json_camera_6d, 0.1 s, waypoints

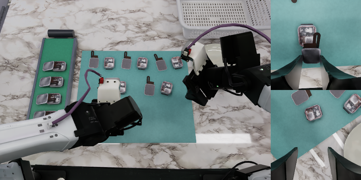R 173 -8 652, -53 -1 85, 57 -75 34, 59. L -72 101 666, 5 -13 99, 100 -1 -5, 34. Camera 704, 1 -40 -92
{"right": {"position": [0.173, -0.008, 0.652], "rotation": [-0.631, -0.664, -0.400, 0.569, -0.748, 0.343], "gripper": 0.059}, "left": {"position": [-0.072, 0.101, 0.666], "rotation": [-0.019, -0.992, -0.124, 0.999, -0.013, -0.048], "gripper": 0.034}}

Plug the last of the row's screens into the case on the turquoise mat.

{"right": {"position": [0.174, -0.007, 0.653], "rotation": [-0.632, -0.662, -0.402, 0.569, -0.749, 0.339], "gripper": 0.060}, "left": {"position": [-0.076, 0.107, 0.675], "rotation": [-0.002, -0.995, -0.095, 1.000, 0.000, -0.015], "gripper": 0.023}}
